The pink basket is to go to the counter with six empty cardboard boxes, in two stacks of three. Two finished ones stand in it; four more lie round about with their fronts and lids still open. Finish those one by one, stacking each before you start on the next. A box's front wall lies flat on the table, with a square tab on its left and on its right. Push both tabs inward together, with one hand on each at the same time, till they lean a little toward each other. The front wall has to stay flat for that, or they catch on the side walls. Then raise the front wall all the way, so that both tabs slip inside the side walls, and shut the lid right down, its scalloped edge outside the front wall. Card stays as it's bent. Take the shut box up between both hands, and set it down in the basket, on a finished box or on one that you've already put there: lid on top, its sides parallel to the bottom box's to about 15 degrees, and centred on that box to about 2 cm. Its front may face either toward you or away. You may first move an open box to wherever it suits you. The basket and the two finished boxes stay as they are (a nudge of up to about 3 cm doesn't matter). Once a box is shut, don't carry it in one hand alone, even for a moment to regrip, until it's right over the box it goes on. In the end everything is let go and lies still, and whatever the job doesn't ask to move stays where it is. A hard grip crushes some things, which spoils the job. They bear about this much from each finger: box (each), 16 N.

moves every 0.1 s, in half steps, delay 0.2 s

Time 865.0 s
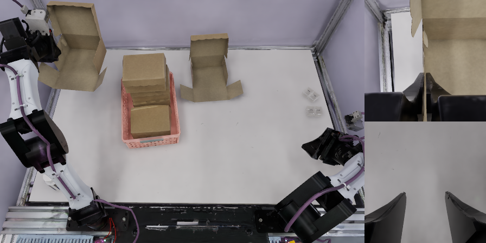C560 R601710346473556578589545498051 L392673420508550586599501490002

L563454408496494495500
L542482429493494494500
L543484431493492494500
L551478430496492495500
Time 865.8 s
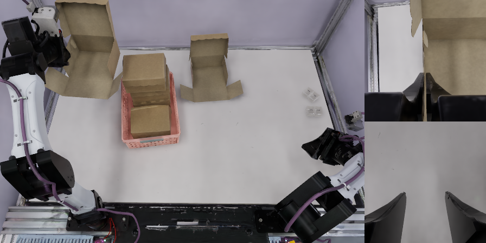C560 R601710346473556578589545498051 L411657400508550586600501490002

L567494431496492497500
L551496440496492497500
L549494439499490498500
L548500442501488497500
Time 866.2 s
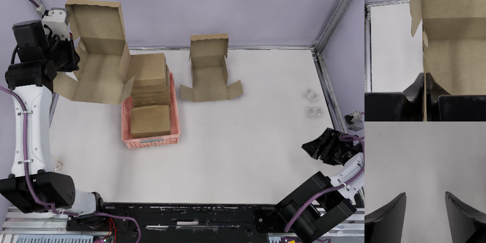C560 R601710346473556578589545498051 L421654393509549587599501490002

L564508439499490498500
L549504448499492498500
L542502453502488499500
L541510456502486499500
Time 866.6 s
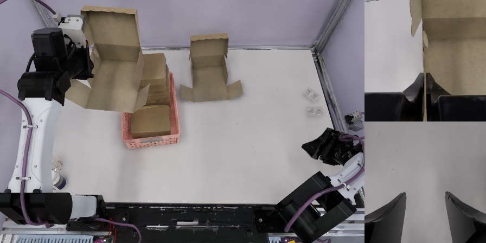C560 R601710346473556578589545498051 L433654386510550586599501488002

L557520451500486500500
L543512460501488497500
L535510466504484498500
L534514469504482498500
